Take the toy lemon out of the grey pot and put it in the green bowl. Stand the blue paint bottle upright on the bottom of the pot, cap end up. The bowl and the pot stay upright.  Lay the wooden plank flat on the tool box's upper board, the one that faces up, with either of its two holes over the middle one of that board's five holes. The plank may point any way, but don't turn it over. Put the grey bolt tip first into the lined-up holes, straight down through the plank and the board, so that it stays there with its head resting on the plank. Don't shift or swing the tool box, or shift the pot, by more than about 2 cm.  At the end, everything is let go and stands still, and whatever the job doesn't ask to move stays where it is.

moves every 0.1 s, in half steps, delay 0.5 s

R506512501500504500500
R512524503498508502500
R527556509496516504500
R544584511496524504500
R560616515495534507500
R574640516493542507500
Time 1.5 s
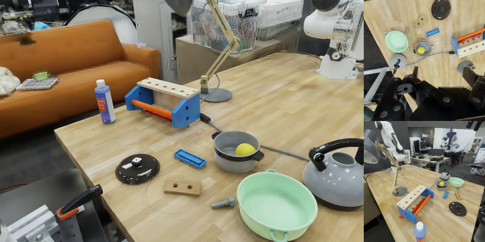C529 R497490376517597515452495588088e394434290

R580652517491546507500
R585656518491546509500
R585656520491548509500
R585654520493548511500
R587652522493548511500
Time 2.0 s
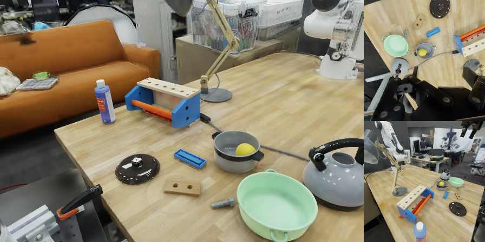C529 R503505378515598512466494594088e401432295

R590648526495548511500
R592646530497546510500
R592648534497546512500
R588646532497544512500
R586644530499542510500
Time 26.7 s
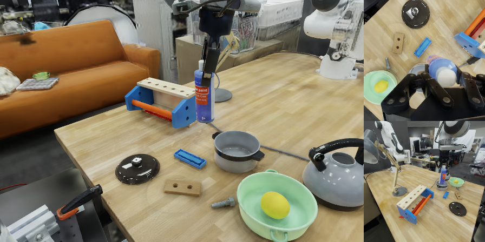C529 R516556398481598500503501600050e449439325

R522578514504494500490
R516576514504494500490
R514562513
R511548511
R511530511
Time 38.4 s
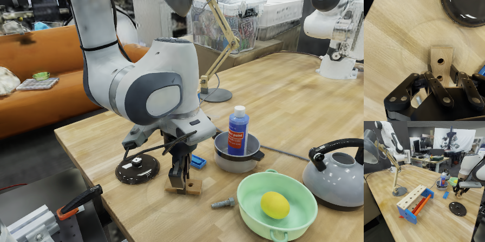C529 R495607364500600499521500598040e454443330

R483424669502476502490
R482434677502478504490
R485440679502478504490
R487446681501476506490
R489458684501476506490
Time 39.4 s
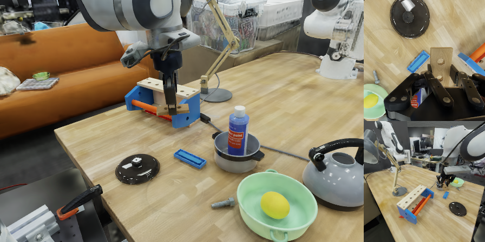C529 R488573411503600500494500600040e440437330

R496530678501480508490
R500544655501482508490
R503560612501488508490
R505570580501490508490
R506568552501494508490
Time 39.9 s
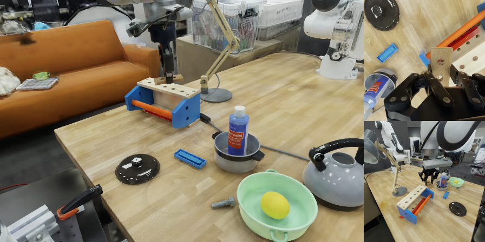C529 R485564443503600500478501598040e444445342

R506560534501494506490
R503546524501496506490
R503534522501496506490
R500528520501496506490
R500526518501496506490
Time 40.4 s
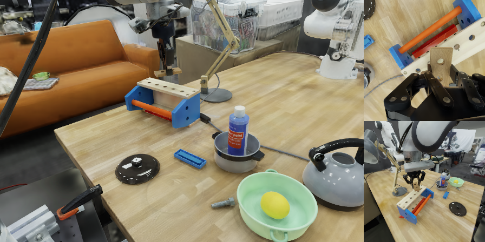C529 R484568460503600500472501596040e448456354

R498528516501496506490
R498530516501496506490
R498530514503496506490
R497522512
R497510510
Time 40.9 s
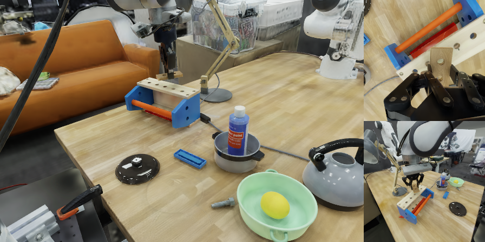C529 R485570461502600499472501596040e450459357

R497500508
R497494506
R498494502
R500496498
R500496496
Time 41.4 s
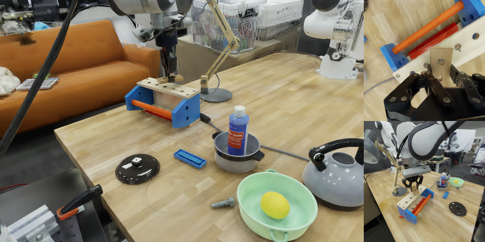C529 R485575462501600498470502595040e451461358

R499498494
R499498494
R497498494
R497498494
R497498494
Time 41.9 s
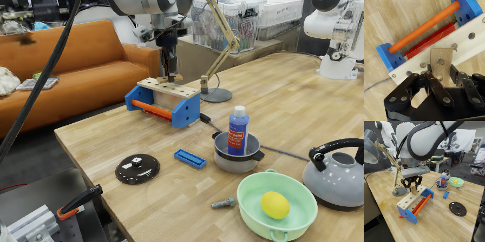C529 R485574464500600500470500595040e451462359

R497500492
R499500492
R499498494
R499496494
R500496496
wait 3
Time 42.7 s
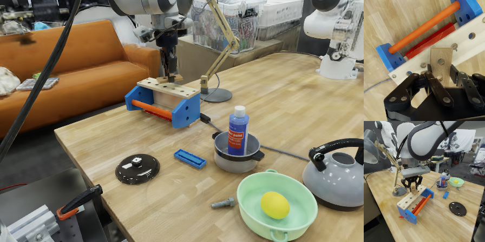C529 R485575464499600500470499595040e451462358

hold
hold
R502504502
R500506502
R500512502
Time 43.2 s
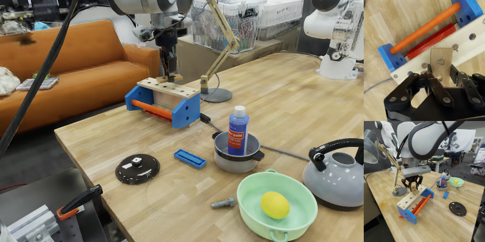C529 R485574463500600500470500595040e451461358

R500516504
R500522504
R501524506
R501524506
R503524508
R505524507
R505522509
R505520509
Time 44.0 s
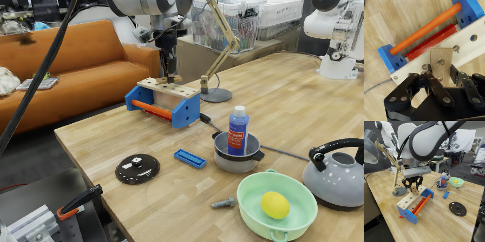C529 R484575463500600500470499595040e451461358

R505516509
R507514509
R507512509
R505512509
R505508509
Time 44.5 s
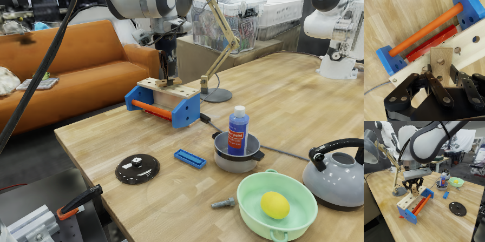C529 R484577462499600500470499595040e452461358

R503504510
R503500510
R503498506
R502498504
hold
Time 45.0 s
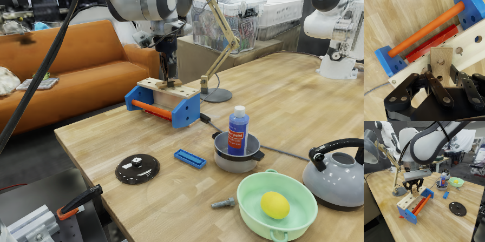C529 R484579462499600500470499595040e452462359

hold
R501500494
R499500494
R499500494
R497498494
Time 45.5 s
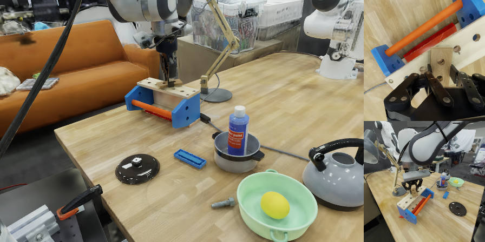C529 R484579464499600501470499595040e452463359

R498498496
hold
hold
hold
hold
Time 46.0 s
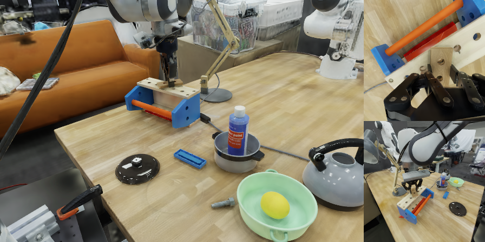C529 R485579464500600501470499595040e452463359

R500498500500500500525
R500498500500500500525
R500498500500500500525
R500498498500500500518
R500498498500500500508
hold
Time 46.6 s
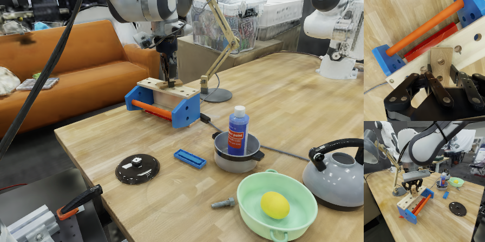C529 R485579464500600500470500595040e452463360

hold
hold
hold
hold
hold
